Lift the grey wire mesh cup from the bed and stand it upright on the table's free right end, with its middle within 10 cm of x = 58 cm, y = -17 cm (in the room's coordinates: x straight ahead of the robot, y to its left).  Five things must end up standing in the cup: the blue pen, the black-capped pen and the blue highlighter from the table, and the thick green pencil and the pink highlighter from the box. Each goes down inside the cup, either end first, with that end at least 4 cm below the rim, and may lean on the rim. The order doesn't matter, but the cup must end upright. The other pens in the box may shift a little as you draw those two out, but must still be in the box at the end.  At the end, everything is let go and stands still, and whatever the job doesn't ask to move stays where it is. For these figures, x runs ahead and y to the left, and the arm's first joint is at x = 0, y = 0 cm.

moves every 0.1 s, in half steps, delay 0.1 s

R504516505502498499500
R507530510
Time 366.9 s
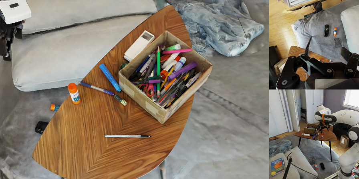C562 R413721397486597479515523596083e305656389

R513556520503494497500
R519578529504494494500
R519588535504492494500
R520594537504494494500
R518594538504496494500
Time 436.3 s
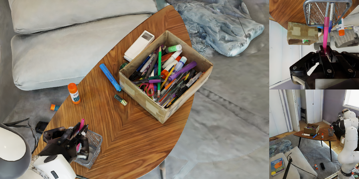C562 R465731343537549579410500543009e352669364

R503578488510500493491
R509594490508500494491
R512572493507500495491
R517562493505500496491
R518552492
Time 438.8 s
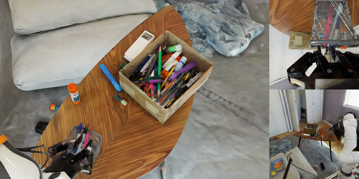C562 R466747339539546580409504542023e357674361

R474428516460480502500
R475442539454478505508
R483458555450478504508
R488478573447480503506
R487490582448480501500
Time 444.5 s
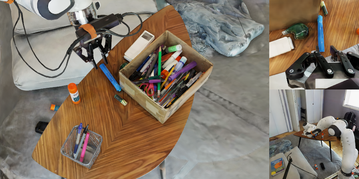C562 R472771414526586457416498446032e351669403

R513526494
R512522497
R509516501
R509512501
R507510501
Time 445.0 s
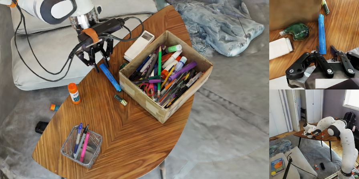C562 R473774413526586456416498446032e353671403

R507510501
R507510501505498496469
R504510500504500498469
R500508500502500499471
R498506501502500499481
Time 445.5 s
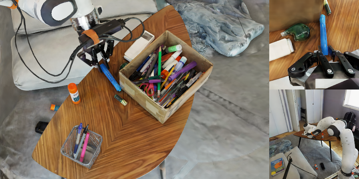C562 R474775413527586458416500445019e354671403

R496506502500500500482
R496506502501500502482
R494506502501500502482
R494506502
R494506502
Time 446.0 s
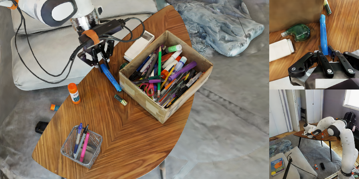C562 R474775413528586458416500445018e353670402

R494506502
R494506502
R491490499
R488476497
R483442486510506502490
R478410475516512502490
R478384455528522503490
R478370440534526507490
R482364423541530509490
R489364413543530510490
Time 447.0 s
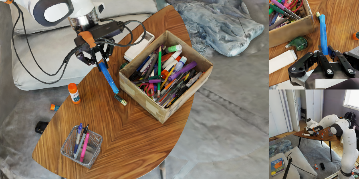C562 R474761406524591467410508457018e348666397

R494368409543530510490
R495374408543530510490
R497382412545528509490
R499388416545528509490
R499396418547528508490
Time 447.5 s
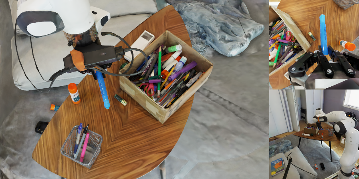C562 R474739386517598488403515483018e344663388

R501402421546526506490
R501416428544524505490
R502430434544522505490
R504450455535514505490
R505462452535514505490
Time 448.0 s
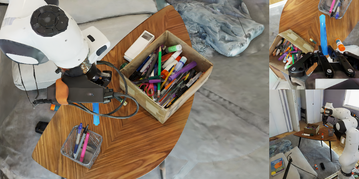C562 R473724367516598510402515510018e344663381

R504468448537516504490
R502472460530512504490
R498480451532514504490
R497484453533512501490
R497488458531512502490
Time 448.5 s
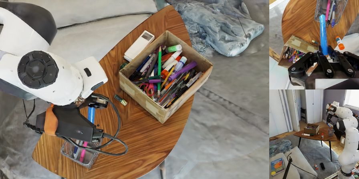C562 R472721354517595526404510528018e347665376

R496496465529510501490
R499498477526506500490
R499500487523504499490
R499498494520502500490
R497496499517500499490
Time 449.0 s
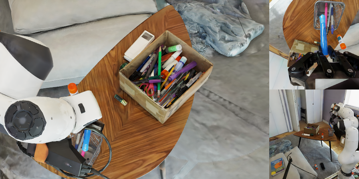C562 R471723344521590537409504540018e349666372

R498494505515498500490
R499494509514498498490
R498496512514498498490
R498498510514498498490
R497498512514498498490
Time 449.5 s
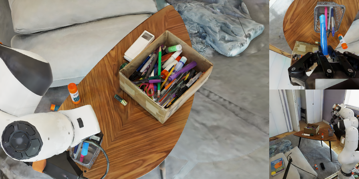C562 R471726341522588541410502544018e350667370

R496494515513496499490
R497488519510494498490
R498484520508492499490
R497484523506492498490
R496482521506492498490
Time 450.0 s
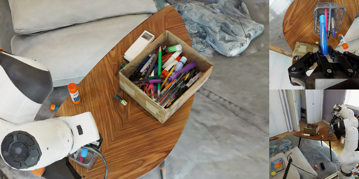C562 R470727341522587544411500546018e351668369

R499484518506492498490
R498486512503494497490
R501488506
R501494502
hold
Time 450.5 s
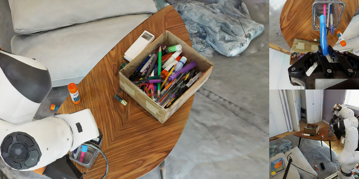C562 R470725343522585547410500544018e351668369

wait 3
R499512498
R500522500
R498550501
R500576500
R502598499
